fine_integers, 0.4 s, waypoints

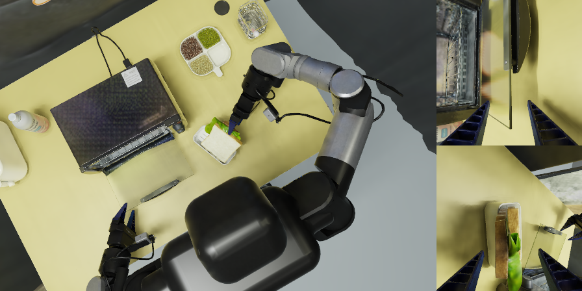R 274 -173 129, -45 57 -68, -25 65 71, 71. L 217 283 58, 65 -54 -53, -62 1 -78, 52. Camera 171 -48 1347, 7 -4 -100, -50 -87 0
27377,-17261,12935,5980,-25408,-10258,7075,21654,28261,5790,-15218,20577,-13826,5151

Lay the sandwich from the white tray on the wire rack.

25583,-15032,9751,5929,-25435,-10237,6964,21650,28271,5774,-15194,20570,-13831,5044
